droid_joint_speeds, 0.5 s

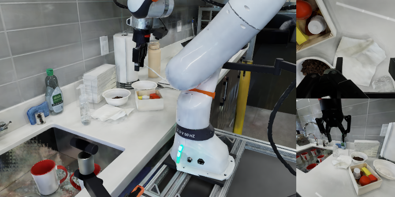R joints -5 -38 -23 -157 -14 124 -35, 321 -162 246, 9 2 -100, -29 96 0, 65. Camera -239 672 526, 48 -78 -39, -85 -52 0

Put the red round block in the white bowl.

[0.02, 0.36, -0.29, 0.07, -0.13, 0.32, -0.50, 0.26]
